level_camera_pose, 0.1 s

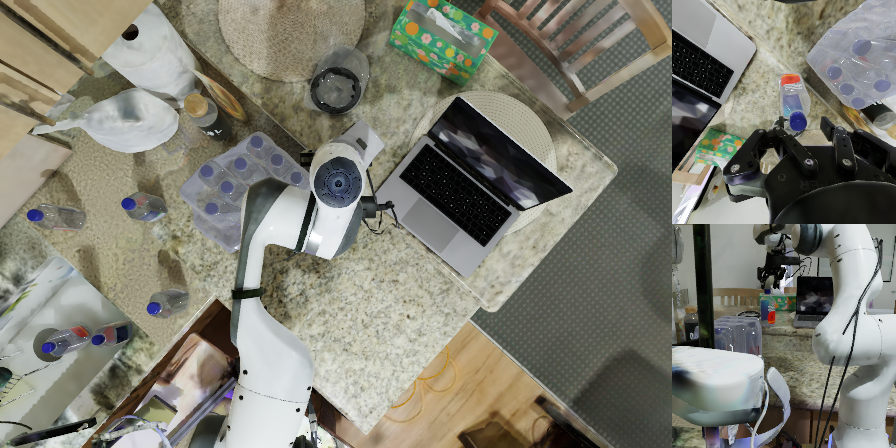R 0 952 197, -1 95 32, -100 -1 0, 60. Camera 1481, 0 100 5, 100 0 0
R500738299499595532400499500060

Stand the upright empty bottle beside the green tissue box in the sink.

R501741302500594534400500499060
